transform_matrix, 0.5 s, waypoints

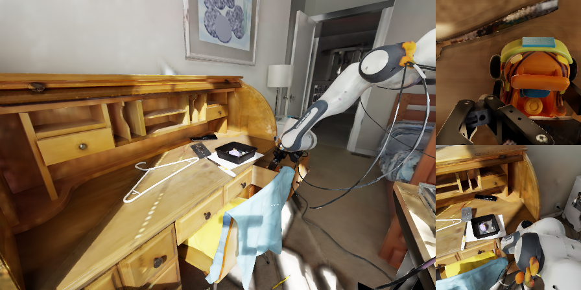R 645 -322 -116, 31 -1 -95, 7 100 1, 72. Camera 387 637 404, 52 -78 -35, -84 -55 -2
matrix: -0.949 0.072 0.306 0.645 0.072 0.997 -0.011 -0.322 -0.306 0.012 -0.952 -0.116; gripper: 0.072

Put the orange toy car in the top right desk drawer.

matrix: -0.951 0.089 0.295 0.649 0.083 0.996 -0.030 -0.322 -0.297 -0.004 -0.955 -0.126; gripper: 0.084
